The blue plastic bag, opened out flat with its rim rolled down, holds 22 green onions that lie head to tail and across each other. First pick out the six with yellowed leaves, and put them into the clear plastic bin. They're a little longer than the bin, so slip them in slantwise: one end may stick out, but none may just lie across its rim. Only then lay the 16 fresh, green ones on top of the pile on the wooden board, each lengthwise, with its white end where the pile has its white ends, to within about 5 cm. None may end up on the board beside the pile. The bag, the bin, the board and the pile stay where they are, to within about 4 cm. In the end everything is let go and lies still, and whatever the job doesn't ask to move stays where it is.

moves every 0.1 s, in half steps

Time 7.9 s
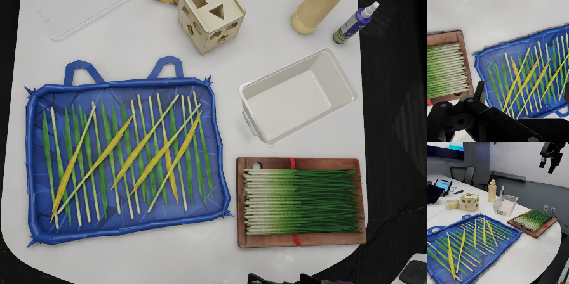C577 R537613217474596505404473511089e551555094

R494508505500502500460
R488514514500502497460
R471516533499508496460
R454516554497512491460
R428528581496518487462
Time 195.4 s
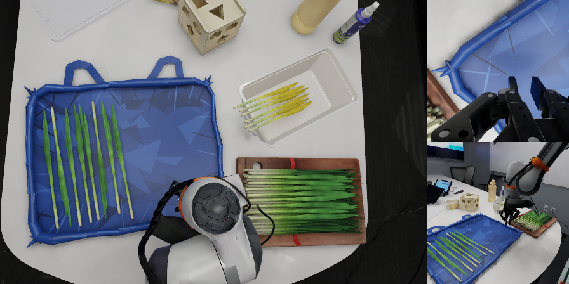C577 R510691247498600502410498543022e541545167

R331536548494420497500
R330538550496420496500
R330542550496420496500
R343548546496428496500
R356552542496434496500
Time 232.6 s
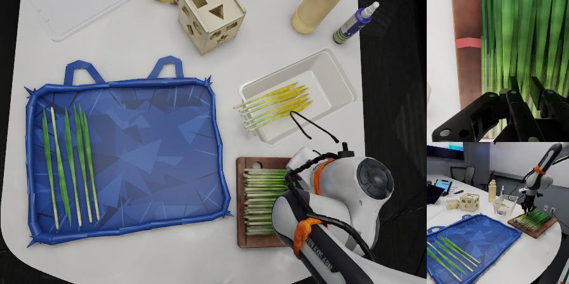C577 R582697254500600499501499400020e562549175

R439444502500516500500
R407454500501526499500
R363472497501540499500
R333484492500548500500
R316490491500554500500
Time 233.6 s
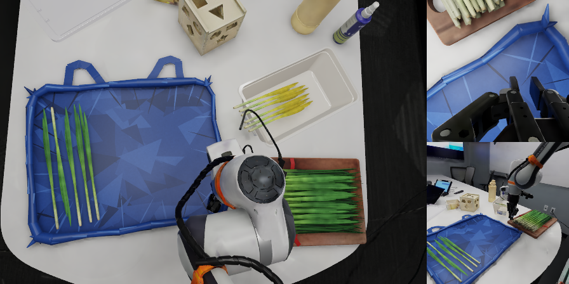C577 R526689253500600499452499413020e546545169

R321508508501560499500
R318514514500560500500
R316524517499560501500
R311532518497558500500
R310540519497558500500
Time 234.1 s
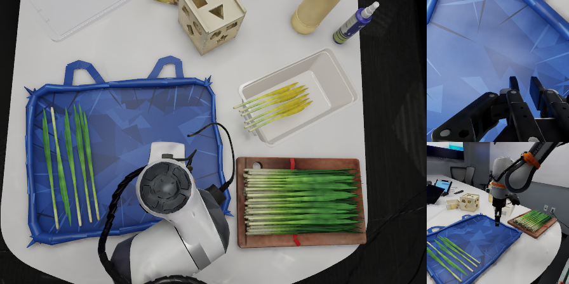C577 R493688252500600501425501434020e539548174

R308546521497558500500
R311550521497560500500
R314554524496560498500
R331560524497554497500
R346564526499550496500
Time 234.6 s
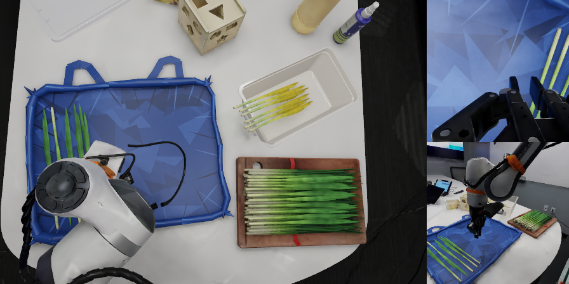C577 R459692251498600499407498463020e528556185

R387584526499538496500
R421604524499530496500
R460604524500520494500
R481598523502512496500
R489572524503508497500
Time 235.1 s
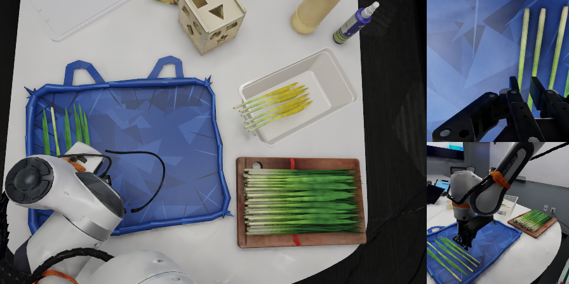C577 R448704252500600497403499475020e519566192

R489550521504506499500
R490534518504504499500
R490526515506504497500
R490524512506504497500
R493526510506504497500
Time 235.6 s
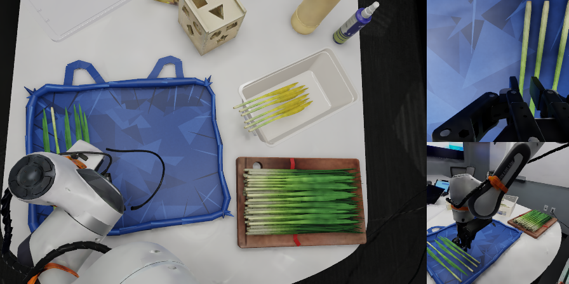C577 R447707253500600498403500476020e518568194

R493526507
R494520505
R497512506
R500504506
R501496504
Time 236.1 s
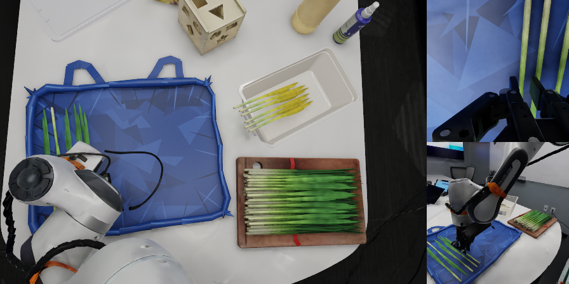C577 R446710254501600499403501478020e516570195

R501494501
R501494499
R502496496
R503496494
R503496494
R503496494
R503496494
R503496494
R503496494
R503496494
R503496494
R503498494
R503498494
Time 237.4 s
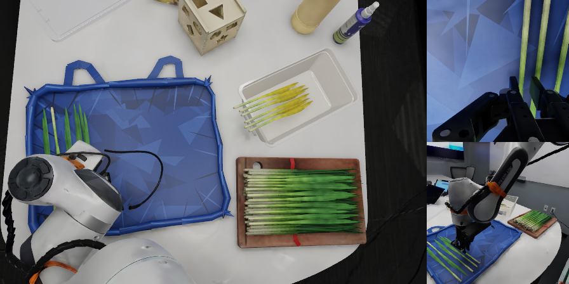C577 R446710254501600500403500478020e516570195

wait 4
R497506503
R494510505
R494516505
R494522505
R494526505
R496530504
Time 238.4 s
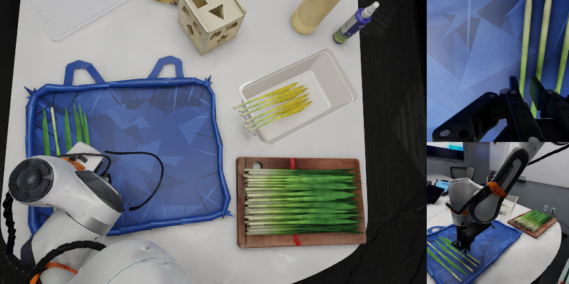C577 R447710254501600499403501477020e516570195

R496530507
R494530508
R494528508
R494524511
R494520511
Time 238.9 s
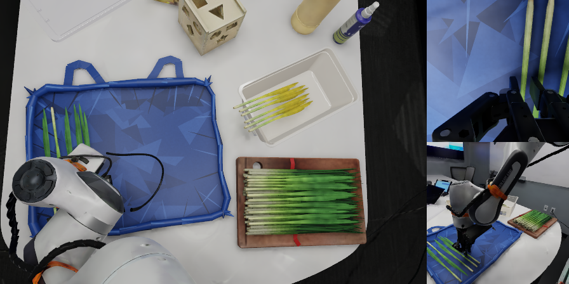C577 R447712253501600498403501477020e516571196

R495518513
R494516514
R494516514
R495516513
R494512511
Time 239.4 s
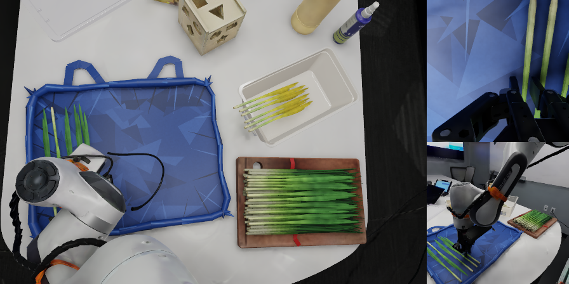C577 R447714253501600499403500477020e515572196

R494506508
R493502507
R500500500
R500500500
hold
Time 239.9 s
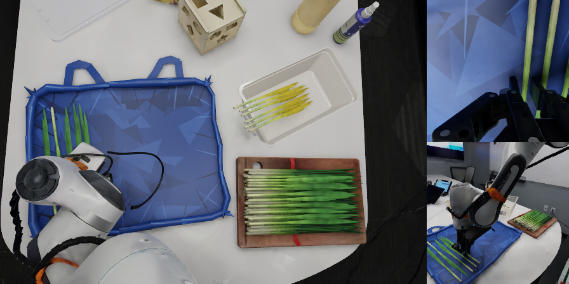C577 R446714254500600499403500478020e515573196

hold
R501500499500500500481
R501500499500500500481
R501500499500500500484
R504500499500500500493
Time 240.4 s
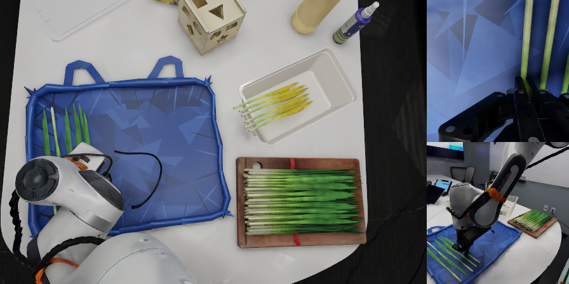C577 R446714254500600500403500478007e515572196

R504498499500500500494
R504498499500500500494
R504498499
R504498499
R504498499
R503498497
R503488497
R503476497
R509444497
R511412498500504500494
R546378493499516499494
R580358483496528498494
R621352474493540498494
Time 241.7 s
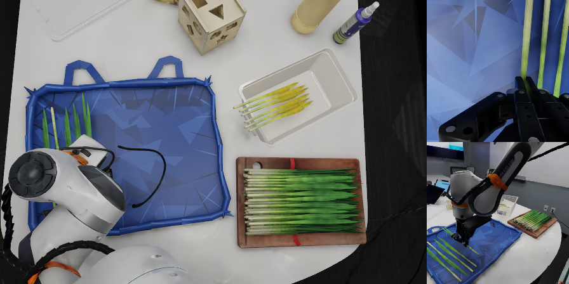C577 R450701258499600502401499486006e519565191

R650354467493550498494
R668364460493556498494
R674372455496560498494
R677384452496562498494
R677390452496564498494
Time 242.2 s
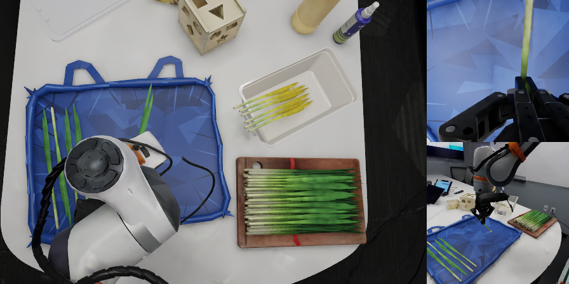C577 R479679259500600501402500522006e533549175

R677404452496566498494
R677414455496566501494
R678438456496568501494
R678458456496570501494
R677486458497570503494
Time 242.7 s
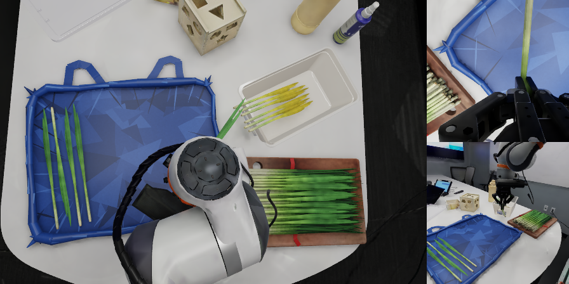C577 R513668257501600501421500561006e544542158

R673506459497570503494
R667524464497570503494
R662538471498570504494
R658550478501568504494
R656558482503568503494
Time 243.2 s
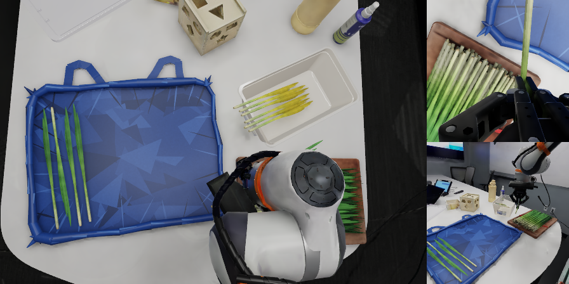C577 R547674253500600499455501589006e549541155

R653566488501566501494
R652574492501566501494
R633584496501558501494
R615592500500550503494
R571594502500534503494
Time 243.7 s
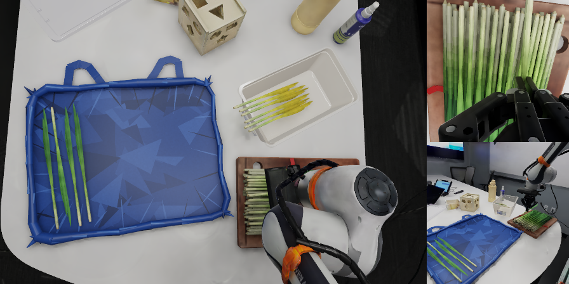C577 R575688250500600500491500600006e554544165

R537594507499520501494
R508576512499510501494
R497560514
R494534517
R491514520
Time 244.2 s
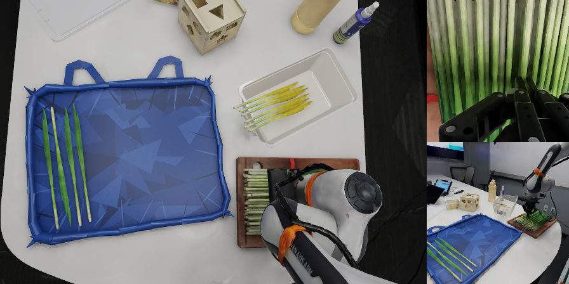C577 R580700249501600499498501600006e556548176

R490502518
R488496517
R487496515
R487498512
R487498509
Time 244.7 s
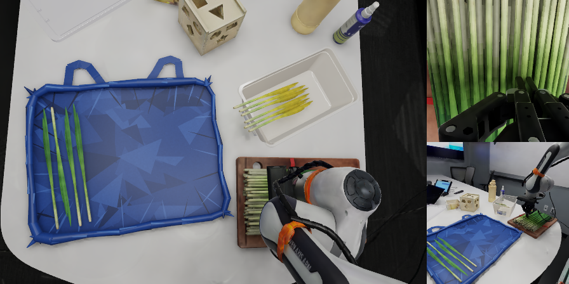C577 R579700251500600500499500600006e556549177

R493500504
hold
R503502497
R506502497
R503500497
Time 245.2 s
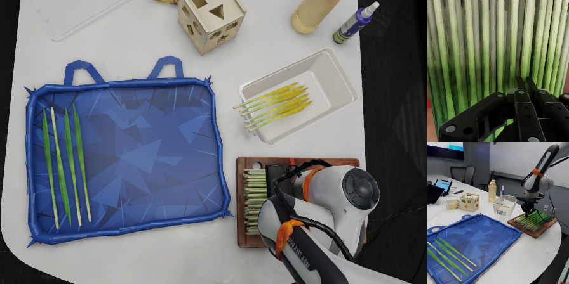C577 R578701251500600500499500600006e556549177

hold
hold
hold
hold
hold
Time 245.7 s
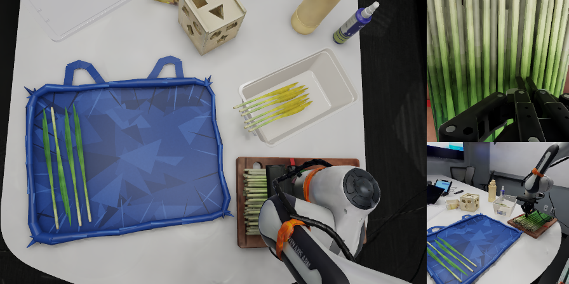C577 R578701251500600500498500600006e556549177

hold
hold
R501498499500500500514
R501498499500500500513
R501486499500500500513
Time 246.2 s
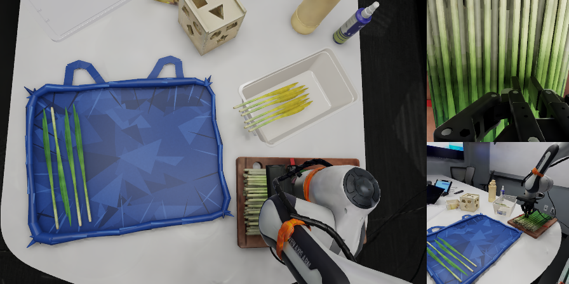C577 R578701251499600499498501600018e556549177

R501474501
R487452501501496501500
R477434499503492500500
R438440498501478499500
R403454495501464499500
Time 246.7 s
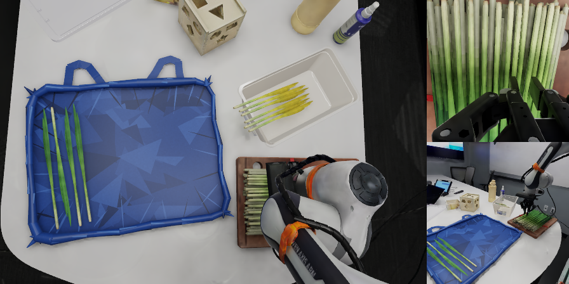C577 R574694253498600499493500600020e554547173

R360472491501450499500
R333488486500440497500
R322496483500434497500
R319498483502430496500
R324498484503430497500
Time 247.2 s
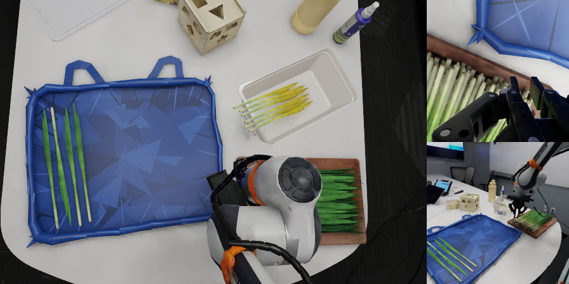C577 R541692253498600499456500590020e548545170

R328500489503428497500
R330502494503428497500
R329504501503430497500
R326510507503430497500
R324518511500430497500
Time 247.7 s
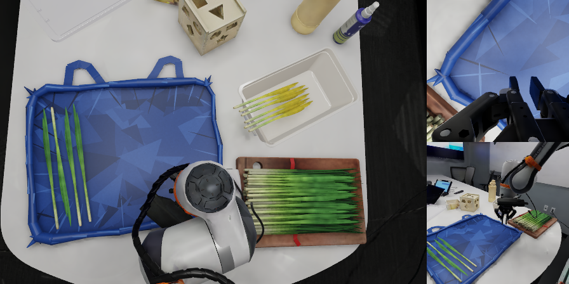C577 R507691251498600500421499562020e540546171

R323524513500430497500
R321528514500430497500
R320530515500430497500
R320532515500430497500
R318534517500430497500
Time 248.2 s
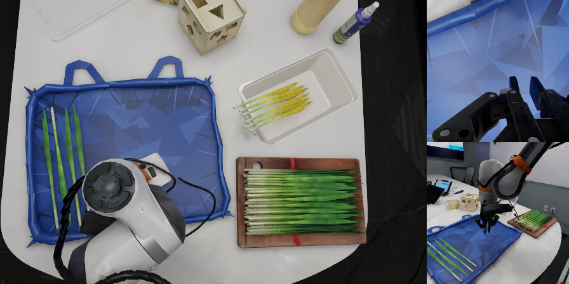C577 R473693251498600499402498521020e531553180

R317538518500430497500
R331542519500434497500
R342546519502440496500
R381568519502454496500
R415588517502468496500
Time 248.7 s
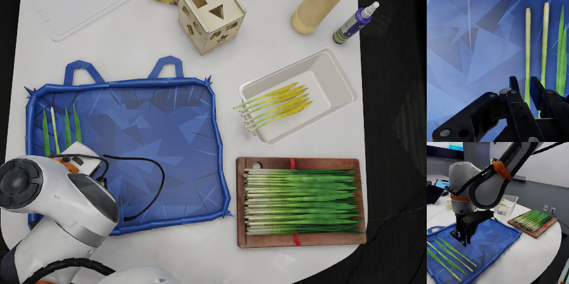C577 R445697252499600499401498484020e520563190

R453594517500480497500
R478590515503488497500
R491564517504494499500
R492538515507496499500
R493520512507498499500
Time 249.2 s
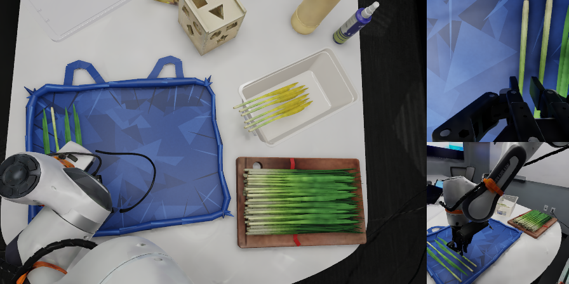C577 R441708252500600496402499479020e516571196

R491512511508498500500
R494512508507498499500
R497514506507498499500
R497514506506498500500
R497512503
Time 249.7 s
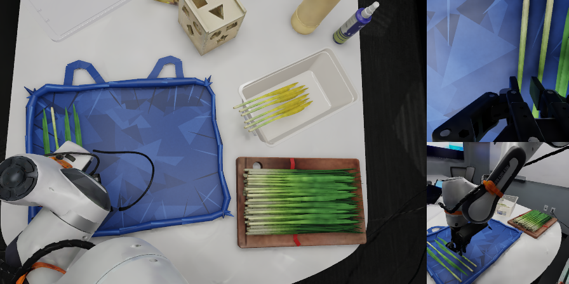C577 R440709253500600498403500477020e515572196

R499508501
hold
hold
hold
hold
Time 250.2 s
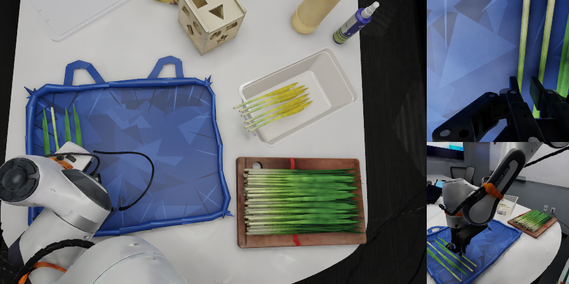C577 R440710254500600499403499478020e514573196

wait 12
R501502501
R501508504
R503514503
R501520501
R501522501
R501526501
R501528501
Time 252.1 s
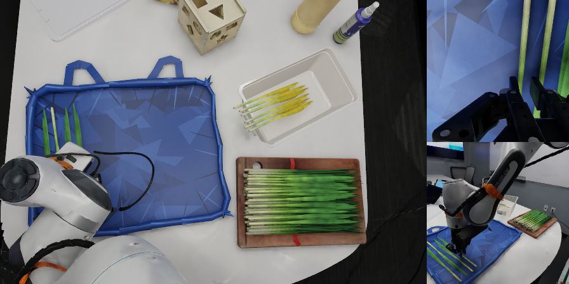C577 R440711253500600499403500478020e514573196

R501528501
R503526503
R501522504
R501518504
R501516504
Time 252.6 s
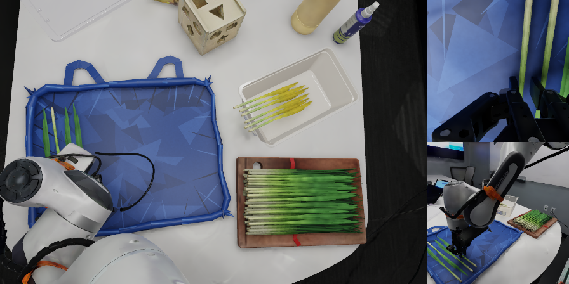C577 R441713253500600499403500478020e514574197

R501516504
R501516504
R501514504
R500510503
R497504503
R497500503
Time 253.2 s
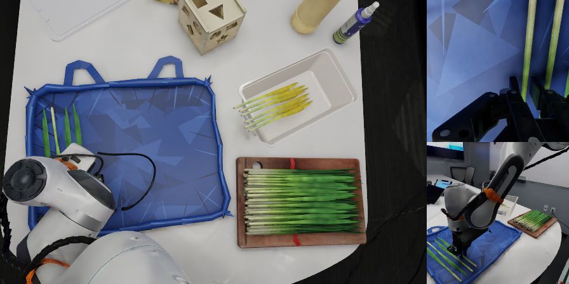C577 R441714254500600499402499478020e513575197

hold
hold
hold
hold
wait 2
R499500501500500500481
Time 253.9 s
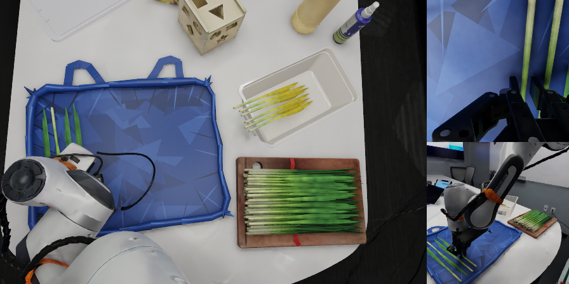C577 R441714254500600499402499478018e513575197

R500500500500500500481
R500500500500500500484
R501500499499500499494
R501500499500500500495
R501500499500500500495
R501488499
R501476499
R507442499499502499495
R513410496499504499495
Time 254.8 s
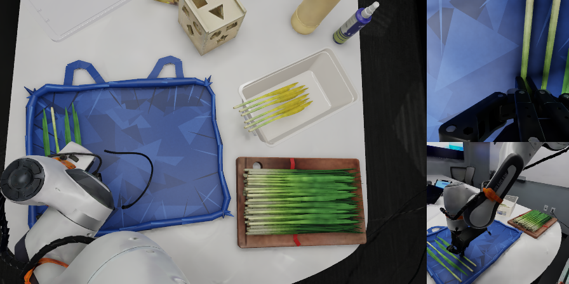C577 R440713255499600500402499478006e514573196

R551382490499516499495
R588362483497530497495
R635362472496544498495
R670366462494552497495
R688374455494558497495
